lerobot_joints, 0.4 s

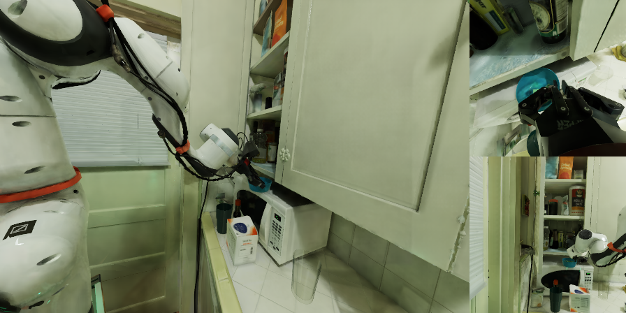R joints -4 -10 0 -136 -72 159 -72, 610 -55 312, 65 -39 -65, -67 -70 -25, 19. Camera 54 -409 515, 71 69 -13, 70 -71 7
{"j1.pos": -3.8, "j2.pos": -9.7, "j3.pos": 0.0, "j4.pos": -135.9, "j5.pos": -71.8, "j6.pos": 158.8, "j7.pos": -72.0, "grip.pos": 22}

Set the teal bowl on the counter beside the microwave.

{"j1.pos": -3.8, "j2.pos": -9.3, "j3.pos": -0.2, "j4.pos": -135.6, "j5.pos": -72.7, "j6.pos": 159.1, "j7.pos": -71.2, "grip.pos": 22}
